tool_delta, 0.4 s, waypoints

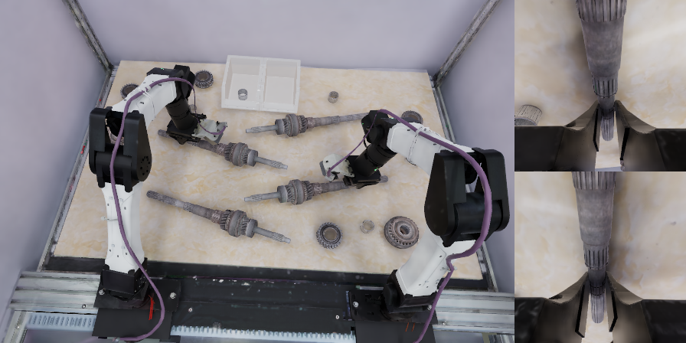R 286 819 390, -28 96 -6, -19 1 98, 20. L -220 817 539, 14 99 -6, -35 -1 -94, 20. Camera 840, 0 89 46, 100 0 0

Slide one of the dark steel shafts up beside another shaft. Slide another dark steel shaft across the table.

R539482507493504517480 L539518501505502482480
